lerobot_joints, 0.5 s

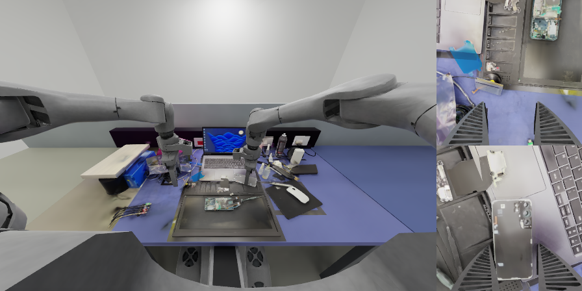R joints 15 -27 -119 -85 64 -60 28, 305 -148 24, 10 -3 -99, 94 -32 10, 73. L joints -16 59 106 -118 -19 62 -69, 218 236 117, 1 0 -100, -100 -9 -1, 80. Base. Camera -236 26 573, 86 0 -51, 0 -100 0
{"right_j1.pos": 14.8, "right_j2.pos": -26.8, "right_j3.pos": -119.3, "right_j4.pos": -85.1, "right_j5.pos": 63.6, "right_j6.pos": -60.3, "right_j7.pos": 27.9, "right_grip.pos": 61, "left_j1.pos": -15.6, "left_j2.pos": 58.6, "left_j3.pos": 106.4, "left_j4.pos": -117.6, "left_j5.pos": -18.8, "left_j6.pos": 61.8, "left_j7.pos": -69.4, "left_grip.pos": 67, "forward.pos": 0.0, "left.pos": 0.0, "turn_left.pos": 0.0}

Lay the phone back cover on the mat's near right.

{"right_j1.pos": 15.3, "right_j2.pos": -26.3, "right_j3.pos": -120.8, "right_j4.pos": -84.9, "right_j5.pos": 64.9, "right_j6.pos": -59.3, "right_j7.pos": 27.3, "right_grip.pos": 61, "left_j1.pos": -15.6, "left_j2.pos": 58.6, "left_j3.pos": 106.4, "left_j4.pos": -117.6, "left_j5.pos": -18.8, "left_j6.pos": 61.8, "left_j7.pos": -69.4, "left_grip.pos": 68, "forward.pos": 0.0, "left.pos": 0.0, "turn_left.pos": 0.0}
